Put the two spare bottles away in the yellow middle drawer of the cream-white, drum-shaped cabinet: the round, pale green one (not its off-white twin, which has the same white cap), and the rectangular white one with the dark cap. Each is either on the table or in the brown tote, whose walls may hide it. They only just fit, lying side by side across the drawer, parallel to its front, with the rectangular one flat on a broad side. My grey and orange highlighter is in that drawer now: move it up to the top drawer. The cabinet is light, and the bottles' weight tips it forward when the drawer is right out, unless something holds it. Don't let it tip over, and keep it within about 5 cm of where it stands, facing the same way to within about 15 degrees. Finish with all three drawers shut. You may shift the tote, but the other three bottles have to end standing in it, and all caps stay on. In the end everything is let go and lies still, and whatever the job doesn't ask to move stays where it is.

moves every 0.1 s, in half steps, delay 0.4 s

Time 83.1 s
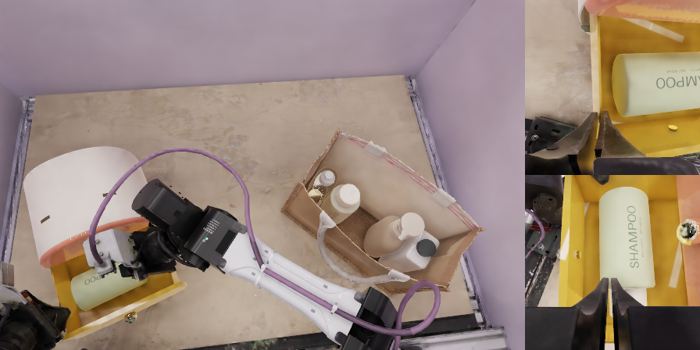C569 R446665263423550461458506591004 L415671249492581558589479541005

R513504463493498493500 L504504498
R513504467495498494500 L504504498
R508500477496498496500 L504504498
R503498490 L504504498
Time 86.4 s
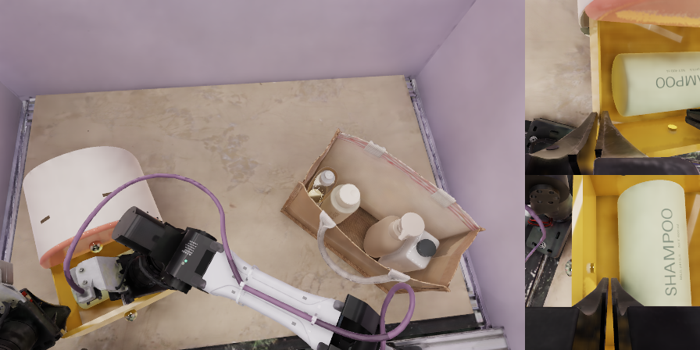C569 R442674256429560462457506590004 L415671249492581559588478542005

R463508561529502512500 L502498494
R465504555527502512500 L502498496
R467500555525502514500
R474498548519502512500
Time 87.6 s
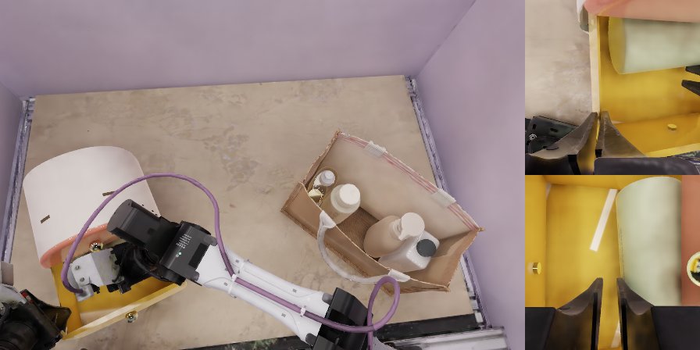C569 R438676266426562474457485589016 L415671249493581558588478542005

R633382513493518487500
R661400522496526482540
R676426527496532476540
R684456528495536469528
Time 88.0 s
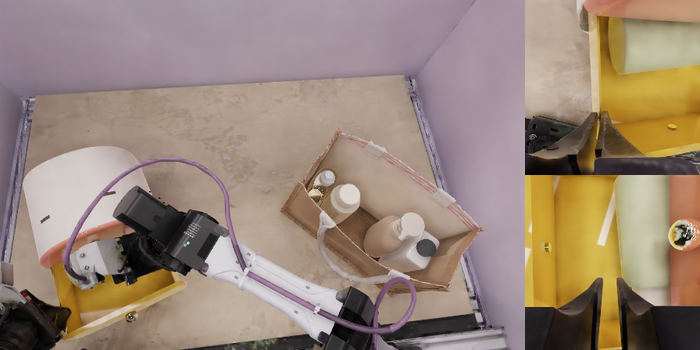C569 R443671268428564473458491590016 L415671249493581558588478542005

R682470527497538468500
R683476523497540468500
R685476522499540468500
R685474516501540468500
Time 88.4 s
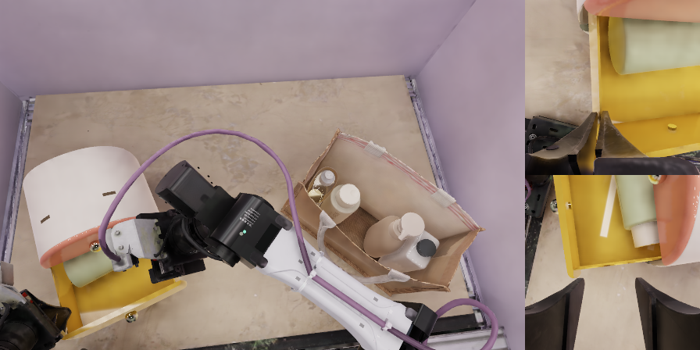C569 R466652272429568481469494595055 L415671249493581558588478542005

R686476514503540470500
R686480510501540470500
R688484506501540470500
R686488506501540470500
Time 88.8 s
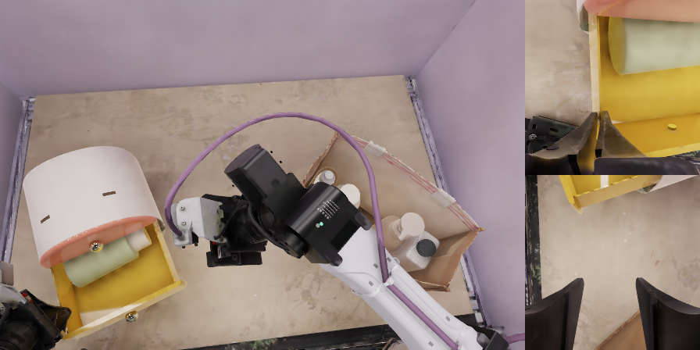C569 R492646277435576494488498599055 L415671249493581558588478542005

R687496502501540470500
R681508497499538468500
R677516497497538468500
R673530494495536467500
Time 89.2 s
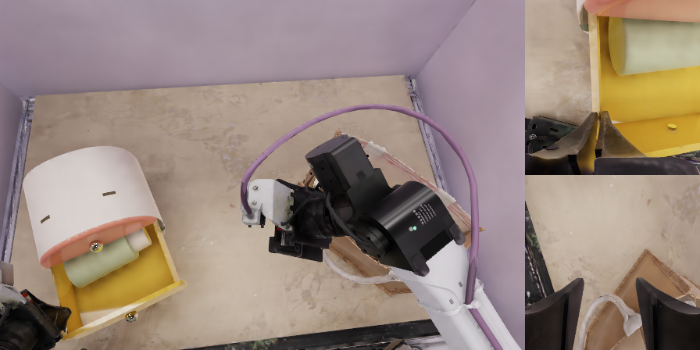C569 R519641281444582509511497599055 L415671249493581558588478542005

R671540494493536469500
R672550486489534467500
R670552482487532467500
R659550475485528469500
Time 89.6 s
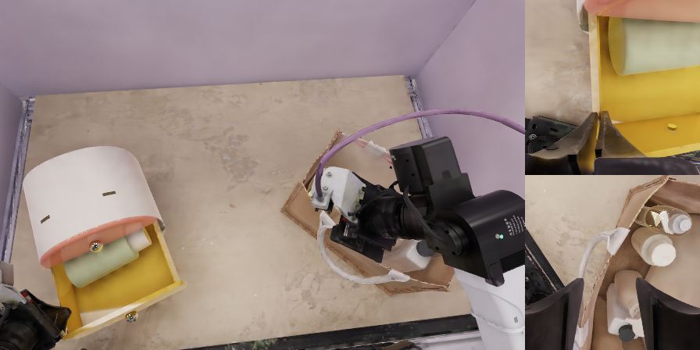C569 R546640282457588521534494594055 L415671249493581558588478542005

R647546472484524471500
R613534473486516475500
R582524479490510479500
R547514486493502485500
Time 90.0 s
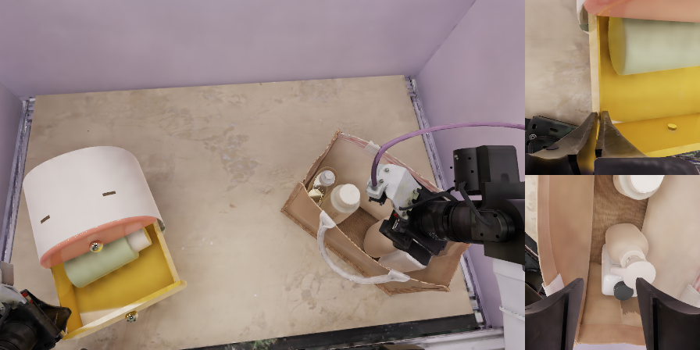C569 R572647282474593524553493584055 L415671249493581558588478542005

R527508490495498490500
R517504493497498494500
R512504495497498494500
R510504495
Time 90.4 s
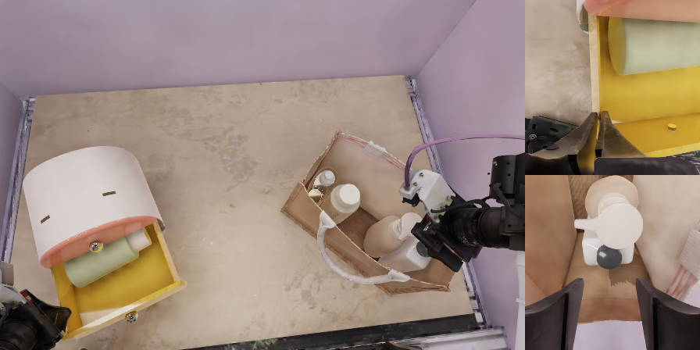C569 R588652278486597521562492578055 L415671249493581558588478542005

R510504495
R508504495
R506504497
R502502496
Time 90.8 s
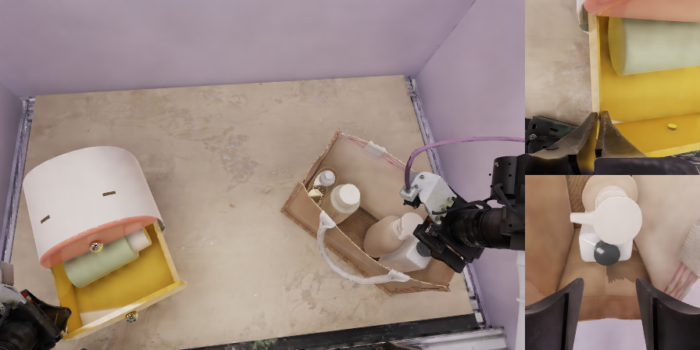C569 R590652278487597520561492579055 L415671249493581558588478542005

hold
hold
hold
hold
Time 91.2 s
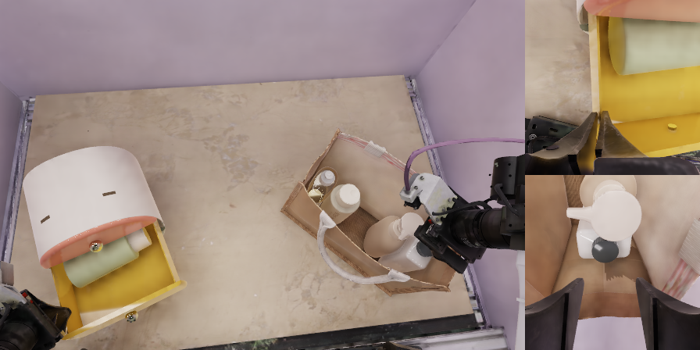C569 R591653278489597520560491579055 L415671249493581558588478541005

R498510496492502501500
R497518492484502501500
R498538496478502500500
R498558502474502500500
R498572504480504500500
R497572508490502499500
R497554512
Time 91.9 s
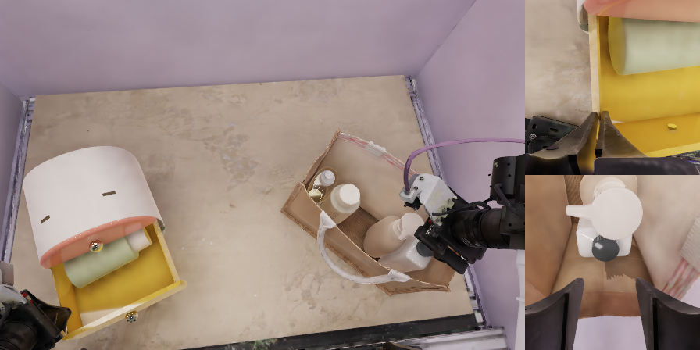C569 R591653277490598517560492579055 L415671249493581558588478541005

R499536516506502499500
R498518518508502499500
R497510512508500499500
R497502510506500499500
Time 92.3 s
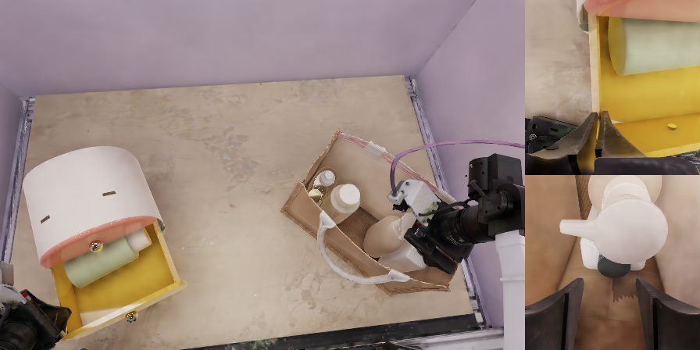C569 R591664275489599504561503579055 L415671249493581558588478541005

R496498506
R496494506
R496494506
R496494504
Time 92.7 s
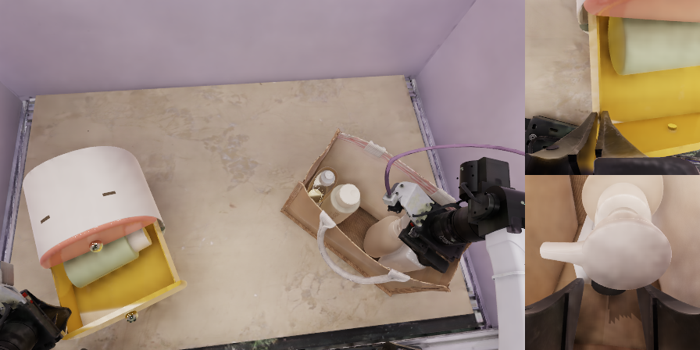C569 R592669276489599505561503579055 L415671249493581558588478541005

R496494504
R496494504
R498496502
hold
hold
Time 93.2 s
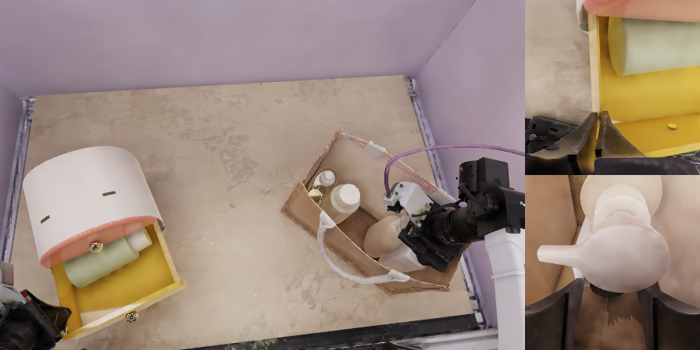C569 R592669277489599505561502579055 L415671249493581558588478541005

hold
R500508500496500502490
R500516498492500501490
R500516498492500501493
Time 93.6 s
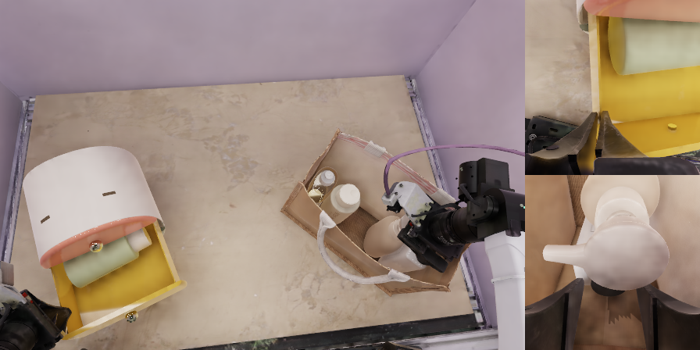C569 R591668277490599507561501579055 L415671249493581558588478541005

R500516498492500501500
R500514498494498501460
R500514500494498501460
R500512500494498501466
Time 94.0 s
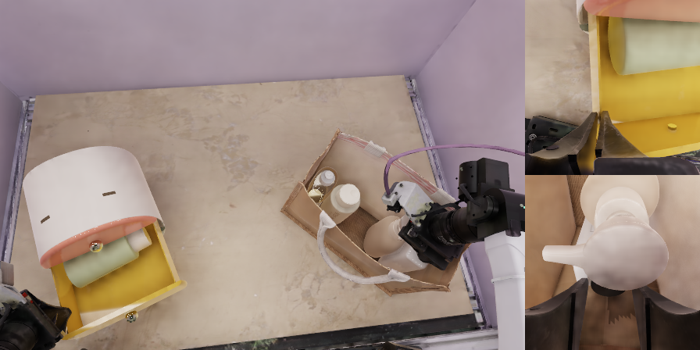C569 R591668277490599507561501579046 L415671249493581558588478541005

R500512498494498501466
R498512498494498501466
R498512498
R500512498
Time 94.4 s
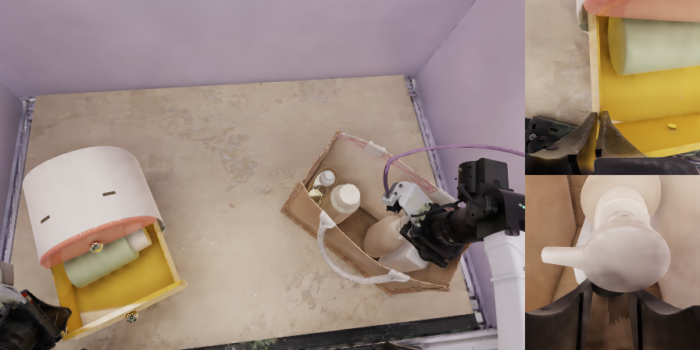C569 R591669277490599506561501579035 L415671249493581558588478541005

R500512498
R498512498494500501490
R498512498
R500512498
R500512498
R500512498
R499508494494500501514
R499504490492500501505
R499504490492500501505
R499500492
R499500490494500501500
R499500490494500501500
R499500490494500501460
R497500490494500501460
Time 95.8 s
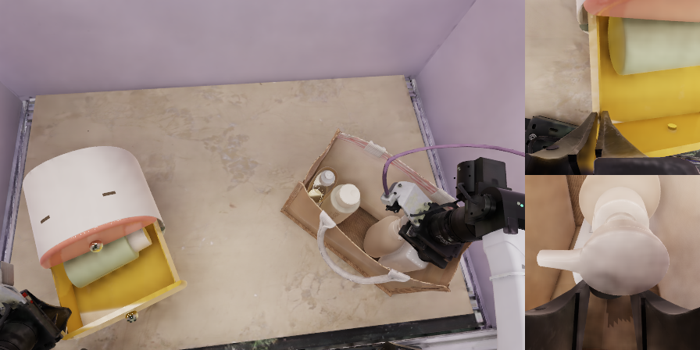C569 R592669277490599506561501579041 L415671249493581558588478541005

R497500490494500501466
R499500492496500502466
R499500494496500502466
R497490492500500500490
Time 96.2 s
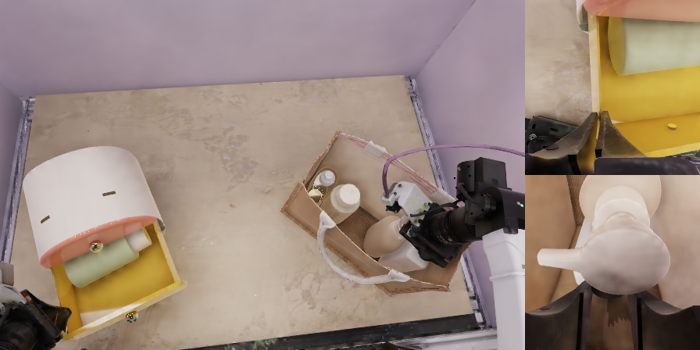C569 R592669277490599505561502579035 L415671249493581558588478541005

R495478488504500500490
R497480488
R497480488
R497482492
R497484494506500501490
R498486498508500499490
R498488500508500499490
R498488500508500499490
R498488500508500499490
R498488498508500501490
R498488496506500501490
R496488496506500501490
R496488496506500501490
R496488498506500501490
R498488498506500501490
R498490500506500501490
R498490500506500501490
R500492504506500499490
R501494506
R503498506
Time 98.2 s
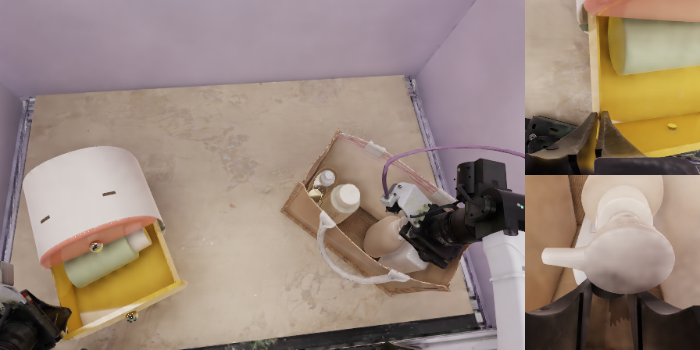C569 R591669276490599505561502579035 L415671249493581558588478541005

R503500506
R503500506
R500482504500498496490
R498462502497498492490
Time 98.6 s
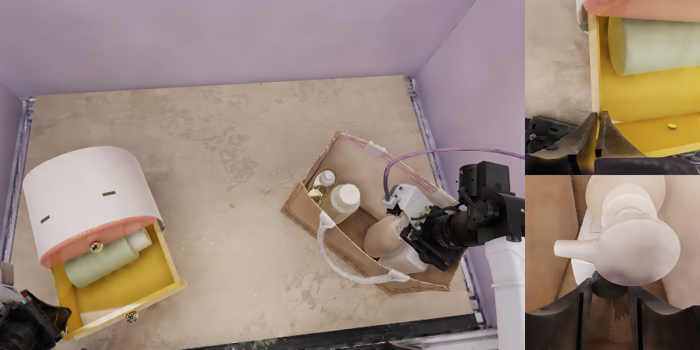C569 R591668276490599507561500579035 L415671249493581558588478541005

R492436495505496484490
R489414491514494477490
R489406485524492472490
R490396481535492469490
R491384485547494470490
R495380492555496470490
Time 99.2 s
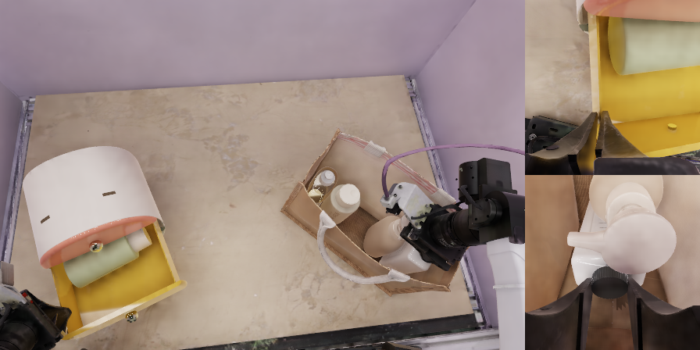C569 R590663276493599508559498581035 L415671249493581558588478541005

R500378500562504479490
R505376508567510486490
R513372515571522494490
R518368520574530498490
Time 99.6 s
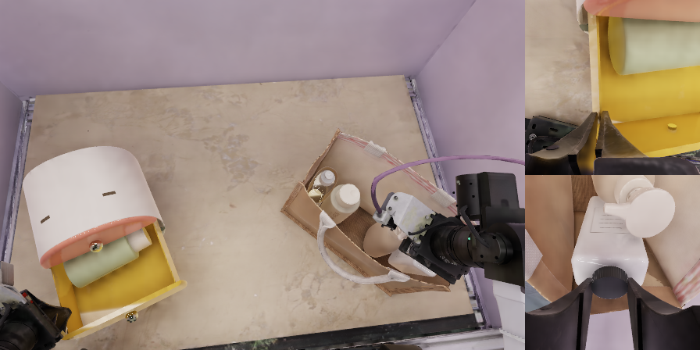C569 R586650271503598521552480583035 L415671249493581558588478541005

R520370526574538508490
R524374530571544514490
R521378538568546524490
R518380546568546530490
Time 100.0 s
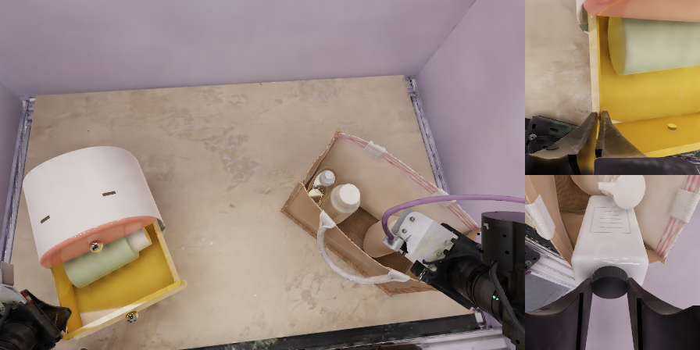C569 R584636266508589544553459574035 L415671249493581558588478541005

R514380553565544538490
R505380559567538542490
R500378566566534546490
R498380572564530548490
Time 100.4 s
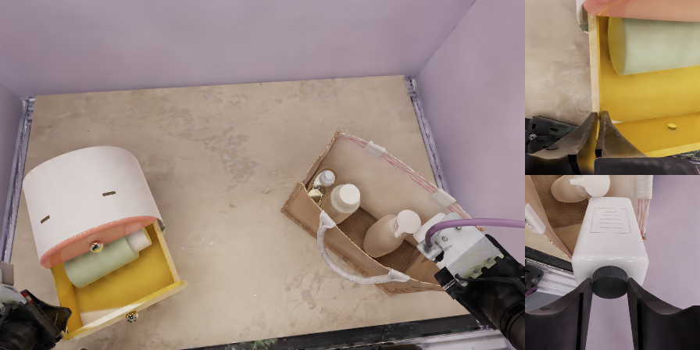C569 R585624263510579561568450553035 L415671249493581558588478541005

R489376581564522550490
R481372585564516550490
R444380590559488541490
R410386593556462531490
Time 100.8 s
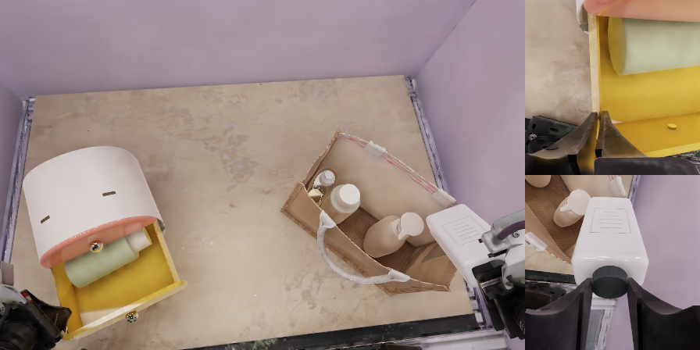C569 R586614262511569571586458528035 L415671249493581558588478541005

R386394589550444522490
R372394586550434520490
R369390579549434518490
R369390573549436518490
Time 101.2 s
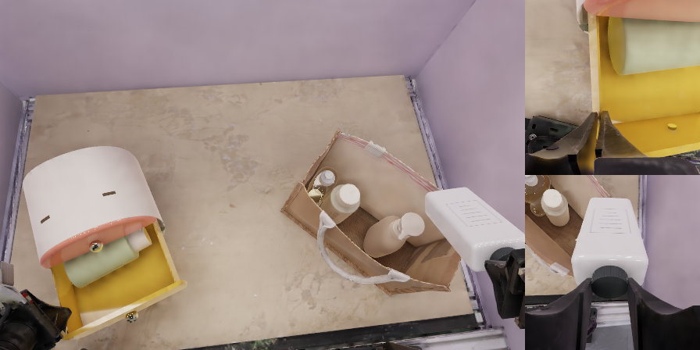C569 R583607265503562578596477514035 L415671249493581558588478541005

R362392569544436520490
R354400562542436524490
R349412558538434525490
R343422551534434527490
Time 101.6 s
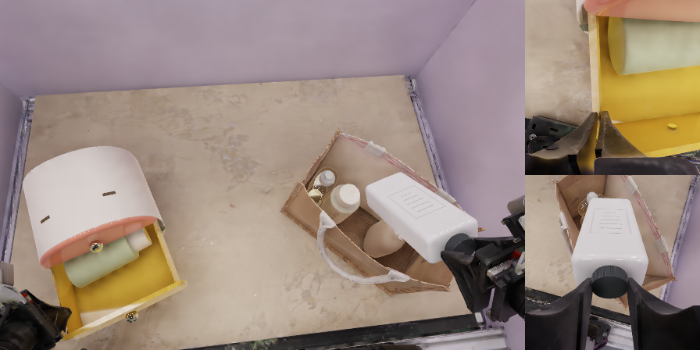C569 R565604269473559576589486543035 L415671249493581558588478541005

R338430547532432529490
R332436544530432531490
R324442541529430533490
R320450539527428536490
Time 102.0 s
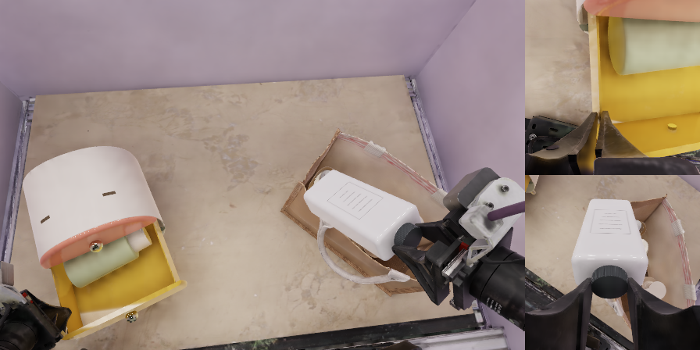C569 R547602271447558562572491569035 L415671249493581558588478541005

R316460535525424538490
R315470531521422540490
R313474524520422544490
R314474514520420548490
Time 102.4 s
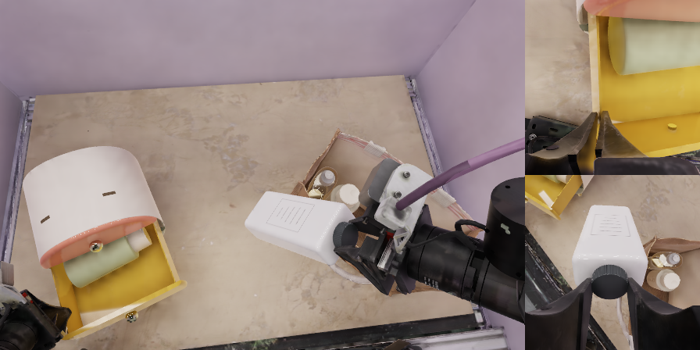C569 R527604271429558540549499587035 L415671249493581558588478541005

R319470505522420554490
R326466497521420560490
R336464492523420564490
R344464489520420568490
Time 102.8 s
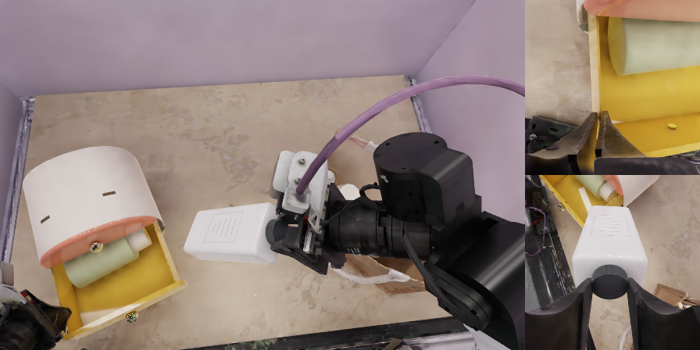C569 R508609273419556517524506597035 L415671249493581558588478541005

R355468486522422570490
R365476483520422572490
R391474479521430566490
R414472477521436562490
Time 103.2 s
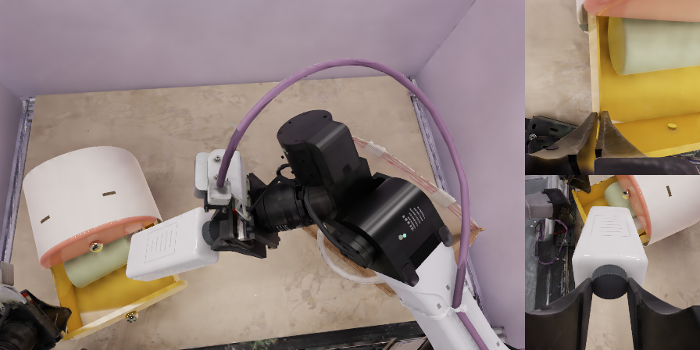C569 R484616274411544487491511599035 L415671249493581558588478541005

R446456477520452554490
R470442477520462548490
R484434477519470542490
R490436477517472538490
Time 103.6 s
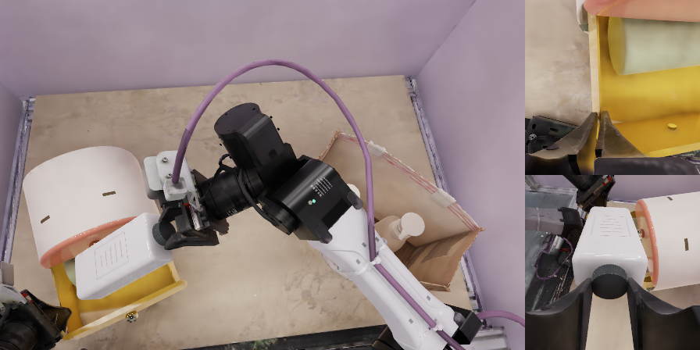C569 R467623274411530465466508594035 L415671249493581558588478541005

R492440477515474533490
R492442479515476533490
R492444481513478531490
R491448483512480529490
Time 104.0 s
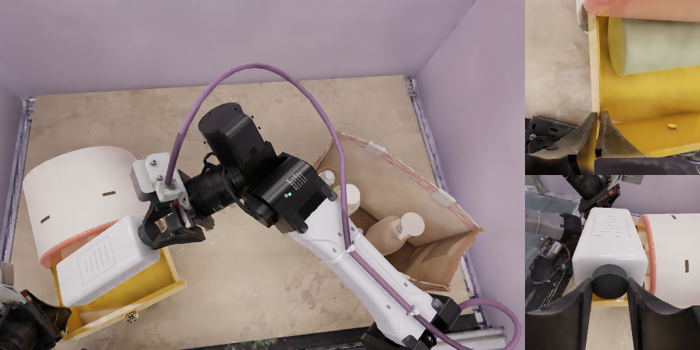C569 R462624274412524459458503591035 L415671249493581558588478541005

R495458486510484523490
R497468488507488517490
R499478494505494510490
R500488498504498504490
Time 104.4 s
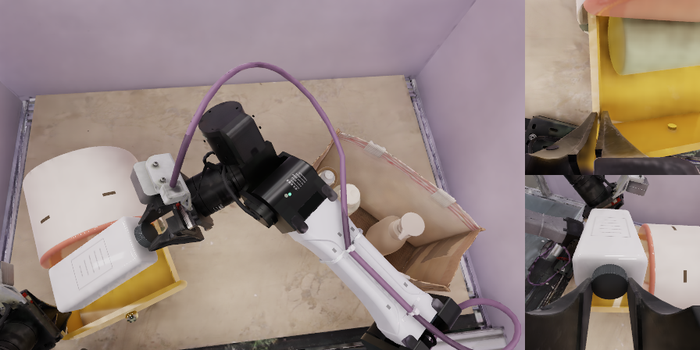C569 R462622273413520455454499589035 L415671249493581558588478541005

R500496502
hold
R500508504
R500512504499504494490
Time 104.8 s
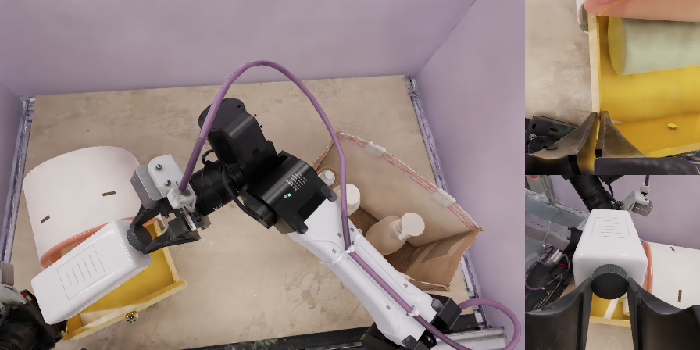C569 R461618272415514450448492585035 L415671249493581558588478541005

R500512504498504496490
R500512504498504496490
R499510506
R499510506
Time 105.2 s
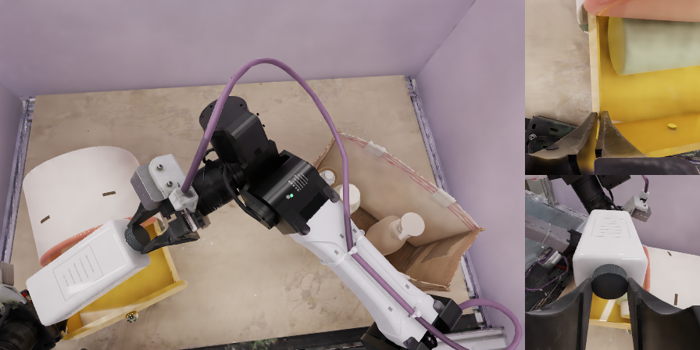C569 R461616271415513449448489585035 L415671249493581558588478541005

R498518504499504494490
R498524504499504494490
R494544499499506490490
R492562497499506488490
R489582493501510486490
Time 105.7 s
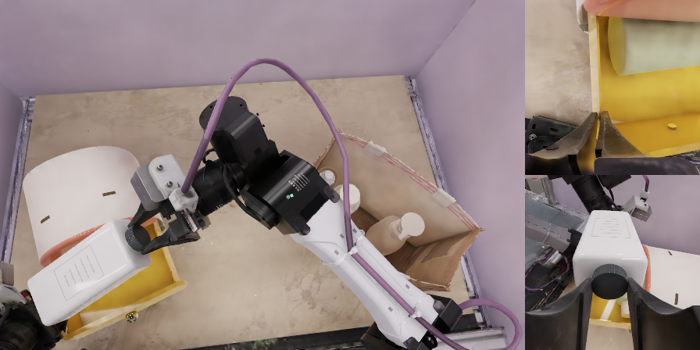C569 R461616271415513449448489585035 L415671249493581558588478541005

R487582489505510488490
R485564485510510497490
R485538483514506505490
R485512483517504513490
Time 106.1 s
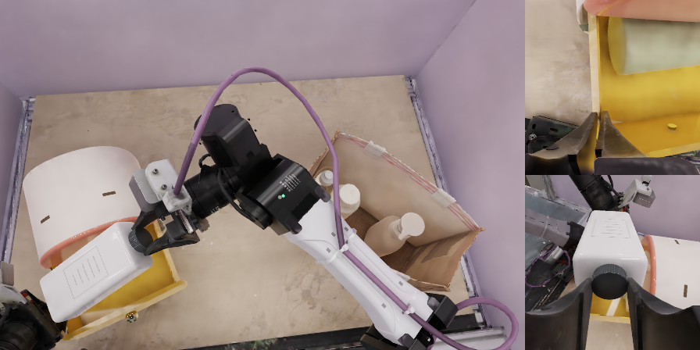C569 R460624271415517450449496586035 L415671249493581558588478541005

R487498483517502517490
R494492481513500517490
R498492482511500517490
R501494486509500517490
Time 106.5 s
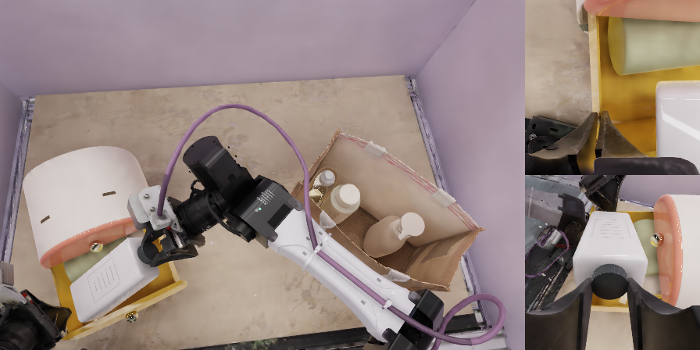C569 R457644269416526453453504588035 L415671249493581558588478541005

R501496488509500515490
R501496492509500515490
R499494494507500515490
R501488494507498515490
